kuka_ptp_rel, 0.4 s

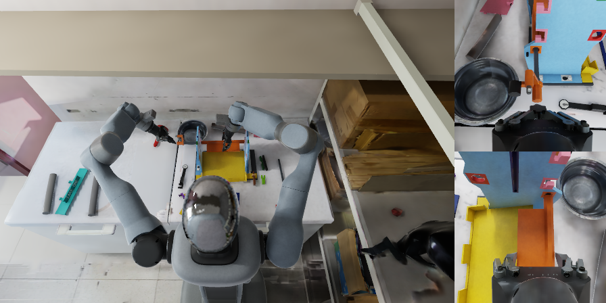R joints 61 75 -105 74 71 -24 -50, 577 -7 130, 9 26 -96, 99 3 10, 69. L joints 120 58 -48 -55 -87 -15 72, 594 259 128, 2 -57 -82, -100 -3 0, 0. Camera -174 -43 1177, 56 1 -83, 1 -100 -1

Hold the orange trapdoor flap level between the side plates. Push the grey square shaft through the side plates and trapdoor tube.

R: PTP_REL {A1 0.18, A2 0.01, A3 -0.33, A4 0.08, A5 0.19, A6 0.10, A7 0.04}
R: GRIP(28.1)
L: PTP_REL {A1 -0.42, A2 0.88, A3 -0.33, A4 -1.46, A5 -0.11, A6 1.08, A7 -1.31}
